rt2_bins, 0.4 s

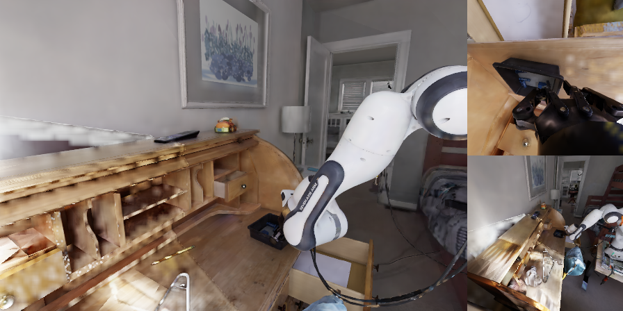R 668 56 49, 55 -14 -82, -16 95 -27, 40. Camera 167 679 543, 75 -63 -21, -64 -76 -1

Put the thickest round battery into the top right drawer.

0 152 109 147 115 163 115 177
